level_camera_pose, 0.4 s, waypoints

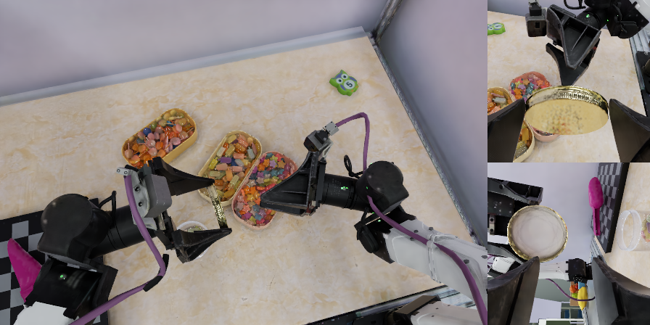R 52 552 154, -98 2 19, 3 100 6, 52. L -42 495 124, 94 5 35, 35 -11 -93, 84. Camera 740, 1 93 37, 100 -1 0
R513638288402502519503600506052 L489624281594505535535489407084

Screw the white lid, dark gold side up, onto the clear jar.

R502650278413524543539587531086 L480628281578537551563446444070
